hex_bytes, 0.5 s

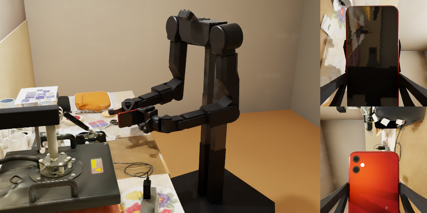R -156 664 1652, 7 1 -100, 2 100 1, 79. L -103 663 1663, -81 1 58, -1 -100 0, 79. Base. Camera 798, 0 34 94, 100 0 0

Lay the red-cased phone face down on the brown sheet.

7D78138247EB7E581957C8028057FD7F3805805000800800800
